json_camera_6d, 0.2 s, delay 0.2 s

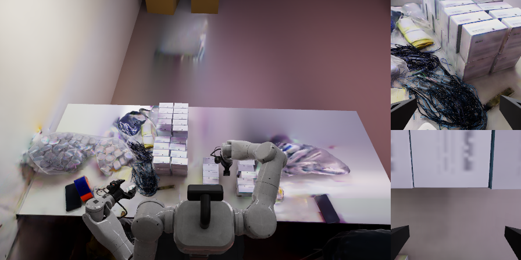R 203 252 1478, -1 56 83, 3 -83 56, 89. L -368 303 1248, 36 -27 89, 91 30 -27, 90. Camera 1439, 1 -56 -83
{"right": {"position": [0.203, 0.252, 1.478], "rotation": [-1.000, -0.028, 0.003, 0.025, -0.831, 0.556], "gripper": 0.089}, "left": {"position": [-0.368, 0.303, 1.248], "rotation": [0.199, -0.912, -0.357, 0.913, 0.305, -0.270], "gripper": 0.090}}

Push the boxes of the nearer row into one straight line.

{"right": {"position": [0.269, 0.254, 1.478], "rotation": [-1.000, -0.030, 0.008, 0.029, -0.829, 0.558], "gripper": 0.090}, "left": {"position": [-0.368, 0.303, 1.248], "rotation": [0.199, -0.912, -0.357, 0.913, 0.305, -0.270], "gripper": 0.090}}
